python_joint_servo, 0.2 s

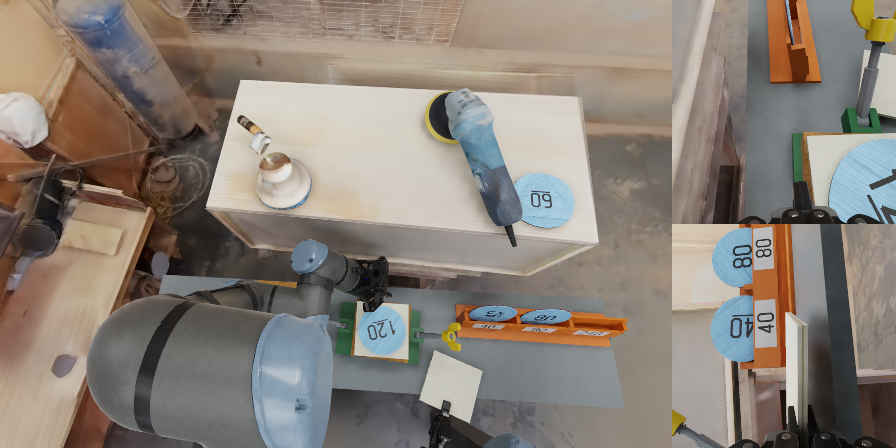R joints 58 -170 -133 -52 76 -92, 143 -185 691, 95 -31 -10, -9 3 -100, 7. L joints -95 -125 -129 -19 52 -272, 412 -8 828, -10 -61 -79, -100 7 7, 0. Camera 252 84 1770, 35 5 -94, 6 -100 -3
right.servo_j([1.005, -2.964, -2.321, -0.900, 1.321, -1.597])
right.gripper.move(0.007)
left.servo_j([-1.662, -2.183, -2.253, -0.328, 0.908, -4.744])
left.gripper.move(0.000)

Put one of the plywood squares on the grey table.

right.servo_j([1.003, -3.006, -2.285, -0.893, 1.318, -1.598])
right.gripper.move(0.000)
